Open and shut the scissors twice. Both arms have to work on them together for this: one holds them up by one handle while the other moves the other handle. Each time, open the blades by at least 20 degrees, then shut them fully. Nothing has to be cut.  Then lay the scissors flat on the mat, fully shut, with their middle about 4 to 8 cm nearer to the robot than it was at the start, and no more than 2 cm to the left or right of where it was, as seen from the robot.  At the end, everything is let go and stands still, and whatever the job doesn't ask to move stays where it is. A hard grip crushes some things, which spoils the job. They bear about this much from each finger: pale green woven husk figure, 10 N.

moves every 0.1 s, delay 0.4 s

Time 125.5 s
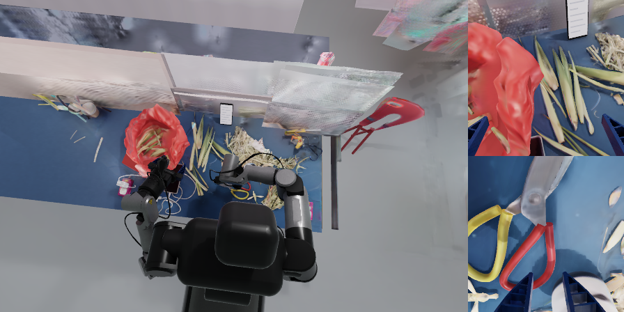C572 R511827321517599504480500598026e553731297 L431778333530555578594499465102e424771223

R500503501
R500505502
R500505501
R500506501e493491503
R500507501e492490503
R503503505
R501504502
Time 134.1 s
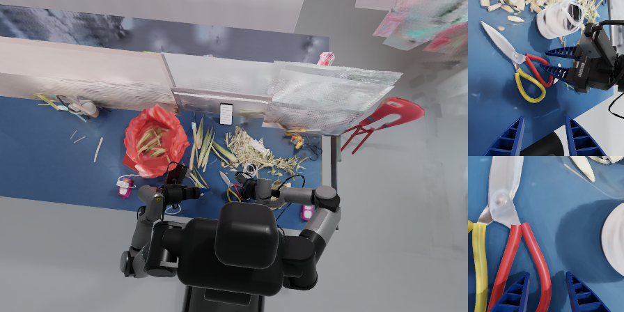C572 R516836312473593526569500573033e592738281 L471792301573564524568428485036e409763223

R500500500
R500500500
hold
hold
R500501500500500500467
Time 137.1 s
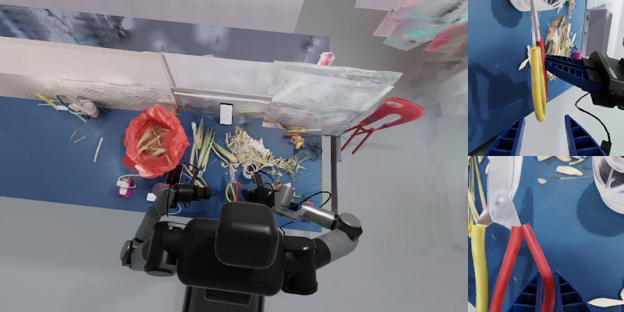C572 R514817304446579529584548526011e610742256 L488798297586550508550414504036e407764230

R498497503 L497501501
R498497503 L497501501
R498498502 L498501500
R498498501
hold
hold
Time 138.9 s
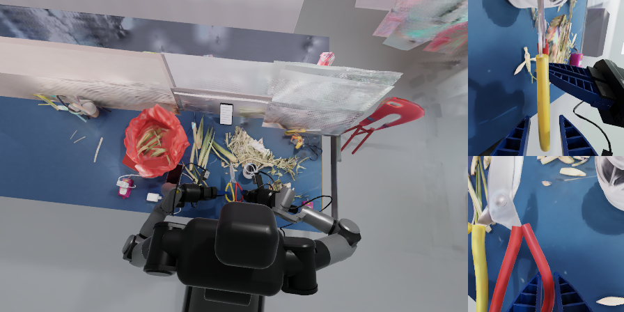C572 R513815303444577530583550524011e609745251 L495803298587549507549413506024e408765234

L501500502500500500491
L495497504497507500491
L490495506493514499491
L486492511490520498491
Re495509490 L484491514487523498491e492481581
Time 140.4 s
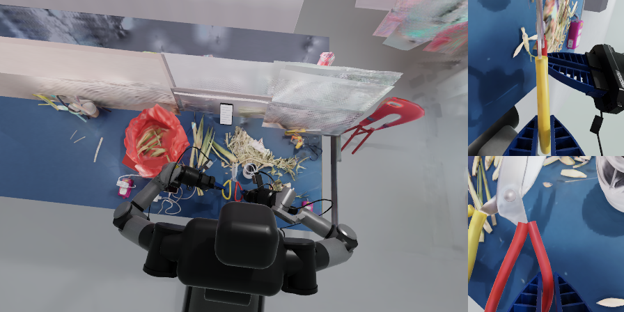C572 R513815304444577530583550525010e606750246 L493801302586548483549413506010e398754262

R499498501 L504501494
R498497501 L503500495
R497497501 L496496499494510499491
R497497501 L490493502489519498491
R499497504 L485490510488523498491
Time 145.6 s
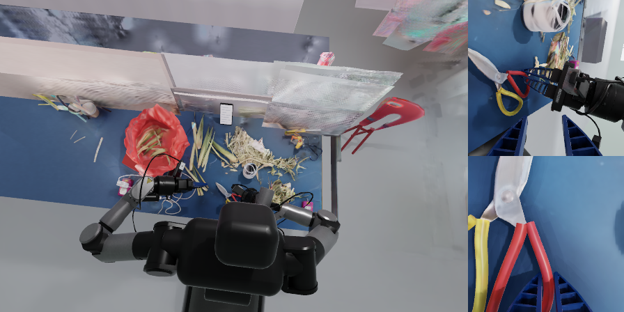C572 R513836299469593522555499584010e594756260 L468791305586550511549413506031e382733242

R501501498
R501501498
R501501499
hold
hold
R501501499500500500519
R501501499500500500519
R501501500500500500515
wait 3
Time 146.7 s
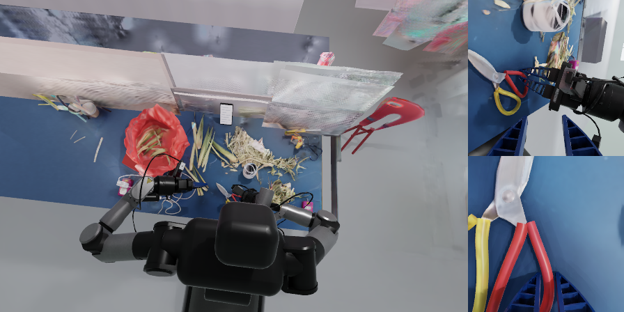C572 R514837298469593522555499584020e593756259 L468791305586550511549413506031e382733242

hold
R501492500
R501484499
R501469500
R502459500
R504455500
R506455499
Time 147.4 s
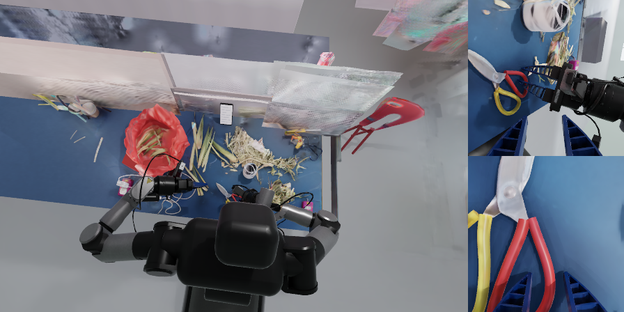C572 R514836298470593521555499584028e594755259 L468791305586550511549413506031e382733242

R505465499
R504473500e510479514
R502486500e507484512
R500494503
R498498500
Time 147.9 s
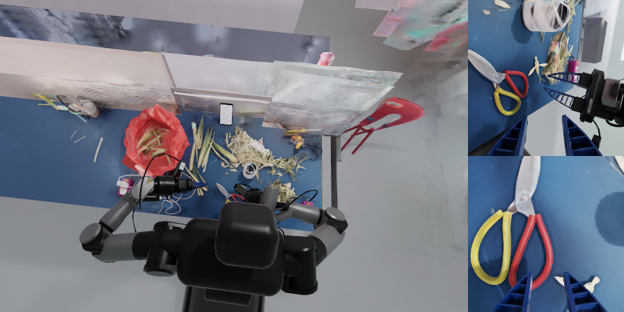C572 R517817296470593521555499584028e599750262 L468791305586550511549413506031e382733242

R499498500
hold
hold
hold
hold
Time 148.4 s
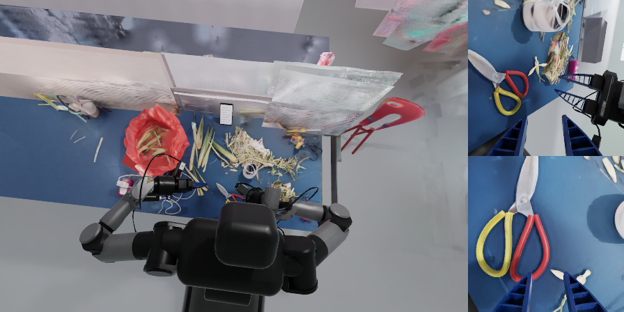C572 R518812296469593521555499584028e601745265 L468791305586550511549413506031e382733242

hold
hold
hold
hold
hold
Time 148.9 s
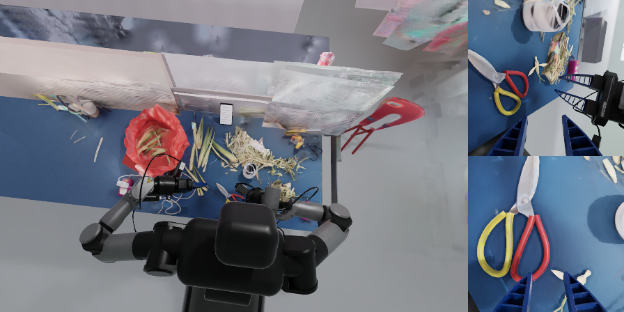C572 R518812296469593521555499584028e601745266 L468791305586550511549413506031e382733242

hold
hold
hold
hold
hold
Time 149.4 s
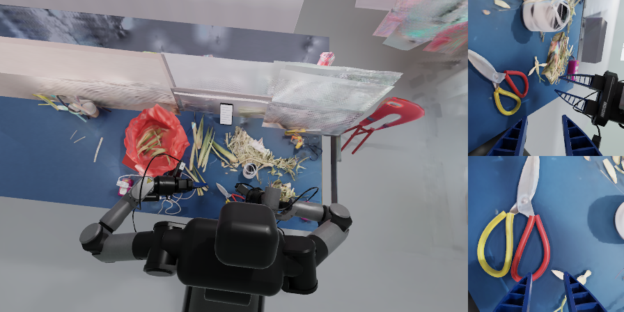C572 R518812296469593521555499584028e601745266 L468791305586550511549413506031e382733242

done
